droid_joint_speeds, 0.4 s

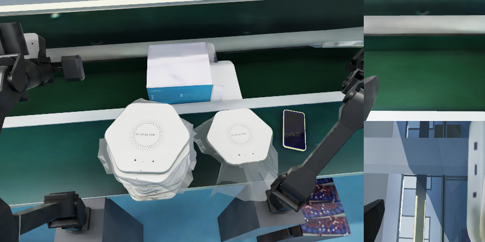R joints -45 136 87 54 -14 91, 488 -741 178, 85 -52 9, 7 -4 -100, 85. L joints 0 70 73 -43 0 0, 355 308 288, 77 1 -64, 1 -100 -1, 86. Camera -124 2 764, 50 -4 -86, -9 -100 0

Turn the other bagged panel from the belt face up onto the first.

[0.04, 0.18, 0.11, 0.30, 0.00, 0.05, 0.00, 0.00, 0.00, 0.00, 0.00, 0.00, 0.00, 0.00]
